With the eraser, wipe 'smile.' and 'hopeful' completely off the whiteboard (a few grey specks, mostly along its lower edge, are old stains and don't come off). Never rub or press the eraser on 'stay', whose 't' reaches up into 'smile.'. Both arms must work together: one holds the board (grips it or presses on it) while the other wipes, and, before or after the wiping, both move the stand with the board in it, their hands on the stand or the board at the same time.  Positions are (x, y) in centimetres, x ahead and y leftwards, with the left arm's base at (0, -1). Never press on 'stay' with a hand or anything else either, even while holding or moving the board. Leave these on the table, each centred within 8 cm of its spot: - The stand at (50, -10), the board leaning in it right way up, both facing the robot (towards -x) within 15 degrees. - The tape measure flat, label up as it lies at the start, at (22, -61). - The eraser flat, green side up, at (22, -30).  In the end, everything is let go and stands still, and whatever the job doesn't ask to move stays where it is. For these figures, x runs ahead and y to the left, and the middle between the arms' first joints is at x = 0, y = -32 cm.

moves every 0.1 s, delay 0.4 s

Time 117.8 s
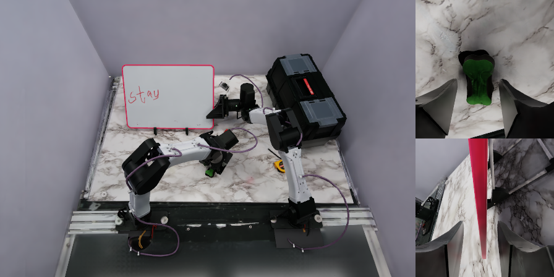C560 R500721404400506499503570571039 L506738345514596526582503443055

R517464480504497501500 L491446484
R512472482502497501500 L492455486
R508481490502498501500 L494465490
R505493496 L495478495
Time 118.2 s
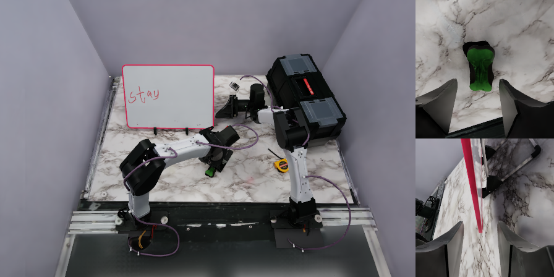C560 R511723405400506503507572569039 L506732344513596525582503443055

R505501498 L496485497500497500500
R504502498 L498485498501497499500
R504500499 L499485499501497499500
R503500499 L501486500501497498500
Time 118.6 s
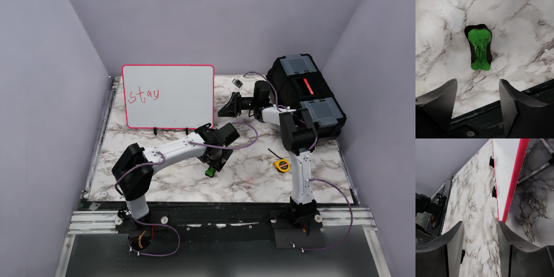C560 R513713400400505501504569572039 L504722341514596525581503442055

R502500499 L501489500501498498500
L501493499
L500497499
hold
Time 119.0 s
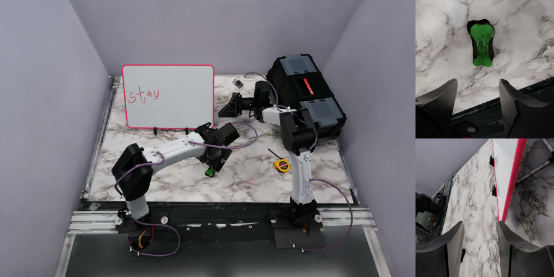C560 R514713400400505501504570572039 L503721341512596524582504443055

hold
hold
hold
hold
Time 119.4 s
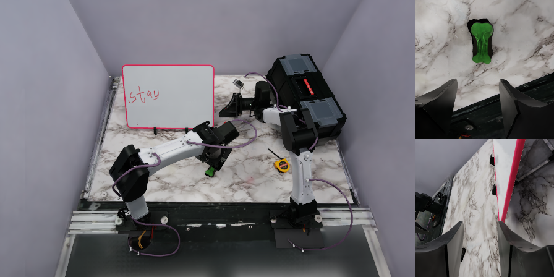C560 R514714400400505501504570571039 L503718340514596526583503444055

hold
hold
hold
hold
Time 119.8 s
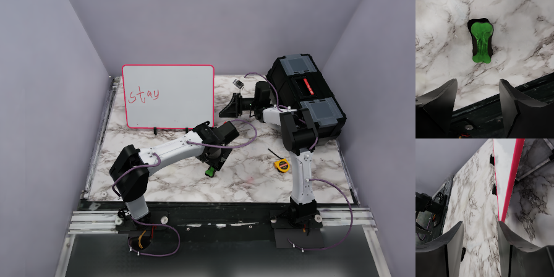C560 R514714399400505501504570571039 L503718340513596525583503444055

hold
hold
hold
hold
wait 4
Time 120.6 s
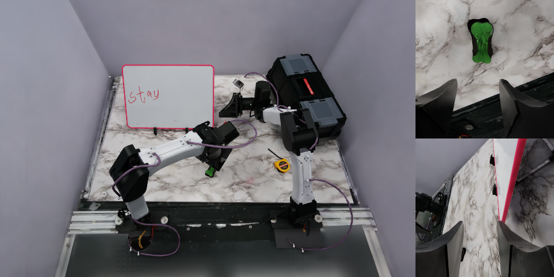C560 R514713399400505501504570571039 L503718340513596525583503444055

hold
hold
hold
hold
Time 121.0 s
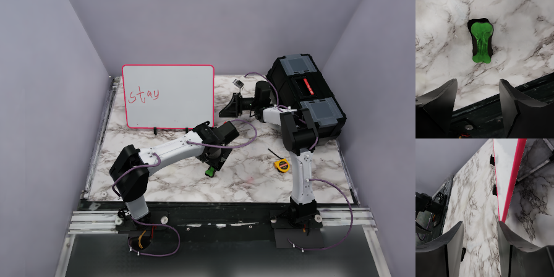C560 R514713399400505501504570571039 L503718340513596525583503444055

hold
hold
hold
hold
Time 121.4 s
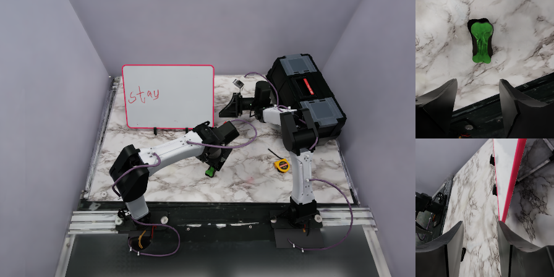C560 R514713399400505501504570571039 L503718340514596526583503444055

done
